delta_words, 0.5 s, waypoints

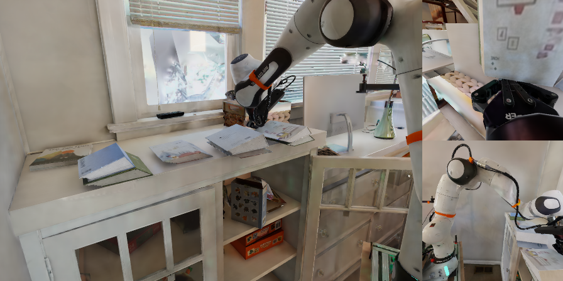R 215 253 1027, 34 86 37, -68 50 -53, 0. Camera 277, -1 27 96, 100 3 0

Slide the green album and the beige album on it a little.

R right 1 up 3 near 1 cw 1 tipleft 1 open 37
